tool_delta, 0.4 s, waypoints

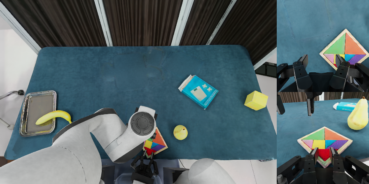R 39 840 30, 28 42 86, 95 -1 -30, 27. L -1 769 126, -2 100 8, 95 5 -31, 60. Camera 866, -1 91 40, 100 1 0

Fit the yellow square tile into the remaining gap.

R470503502499490500499 L505479497497495503499
